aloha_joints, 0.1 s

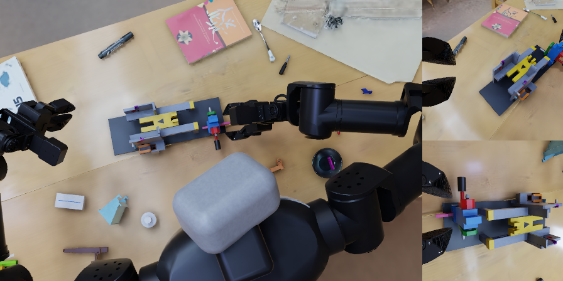R joints -37 -68 66 -135 -34 45 16, 326 -112 95, 24 52 -82, 96 -24 13, 48. L joints -30 60 -17 -97 -10 -34 -81, 465 270 265, 22 -45 -87, -55 68 -49, 18. Camera 96 24 1403, 15 -6 -99, -35 -94 0
[-0.523, 1.052, -0.305, -1.699, -0.173, -0.594, -1.416, 0.20, -0.638, -1.187, 1.150, -2.355, -0.600, 0.778, 0.272, 0.51]

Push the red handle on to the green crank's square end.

[-0.523, 1.052, -0.305, -1.699, -0.173, -0.594, -1.416, 0.21, -0.812, -1.091, 1.167, -2.310, -0.658, 0.928, 0.441, 0.52]
